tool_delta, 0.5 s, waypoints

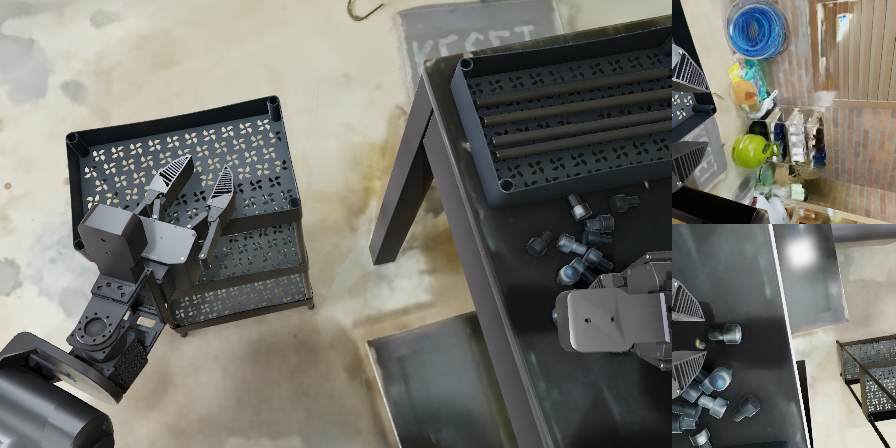R 284 663 149, -9 98 19, -7 -20 98, 25. L -152 678 319, 29 26 92, 96 -5 -29, 42. Camera 1467, 0 94 35, 100 0 0

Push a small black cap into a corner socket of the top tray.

R498498538500499500501 L500500500500500500501
